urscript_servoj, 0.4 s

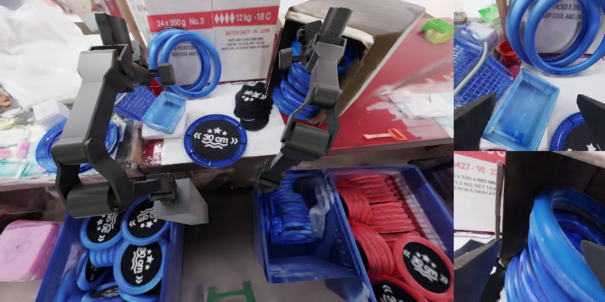R joints -29 82 74 -18 -14 -22, 411 -370 299, 88 -21 -42, -11 -96 25, 86. L joints 0 69 73 -45 -1 -1, 347 191 279, 75 1 -66, 1 -100 0, 86. Camera -151 -10 624, 47 -7 -88, -12 -99 1
servoj([-0.5043, 1.4324, 1.2958, -0.3136, -0.2435, -0.3923]) # right
rq_move(0) # right
servoj([-0.0048, 1.2038, 1.2690, -0.7798, -0.0180, -0.0150]) # left
rq_move(0) # left

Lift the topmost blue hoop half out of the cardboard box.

servoj([-0.6080, 1.5713, 1.3183, -0.1812, -0.4298, -0.5921]) # right
